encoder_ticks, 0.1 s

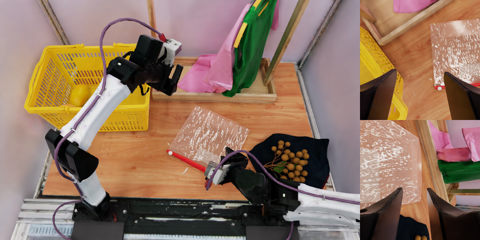R joints 79 30 21 -15 42 -41, 167 -133 177, 78 54 -32, 53 -30 80, 35. L joints -32 100 110 -54 2 1, 376 69 293, 59 -41 -70, -56 -83 1, 70. Camera -167 0 971, 51 3 -86, 3 -100 -1
2945,2388,2286,1873,2524,1586,35,1685,3181,3297,1429,2070,2064,70

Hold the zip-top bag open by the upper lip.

3011,2487,2236,2022,2619,1617,36,1747,3209,3353,1377,2078,2090,77
